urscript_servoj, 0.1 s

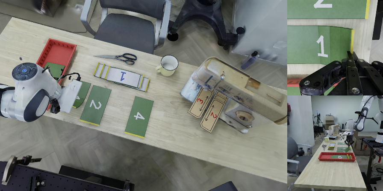R joints 31 27 -14 -138 21 163 -89, 467 116 79, -1 -1 -100, -100 4 1, 4. Camera 302 -248 910, 34 1 -94, 21 -98 6
servoj([0.5401, 0.4689, -0.2379, -2.4022, 0.3684, 2.8429, -1.5473])
rq_move(244)

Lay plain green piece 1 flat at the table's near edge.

servoj([0.5074, 0.5138, -0.1841, -2.4195, 0.4115, 2.9125, -1.5764])
rq_move(255)
